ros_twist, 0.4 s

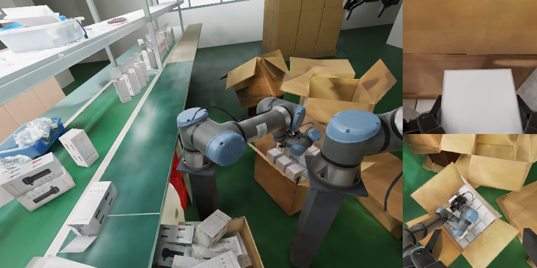R 367 -312 1174, 50 1 -87, -1 -100 -2, 87. L 653 -164 323, 52 46 -72, 66 -75 0, 74. Camera -565 2 1326, 75 30 -59, 27 -95 -13

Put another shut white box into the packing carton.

right_twist: {linear: {x: 0.000, y: 0.000, z: 0.000}, angular: {x: 0.00, y: 0.00, z: 0.00}}
right_gripper: {position: 0.087}
left_twist: {linear: {x: 0.001, y: -0.001, z: -0.017}, angular: {x: 0.00, y: 0.01, z: -0.01}}
left_gripper: {position: 0.088}
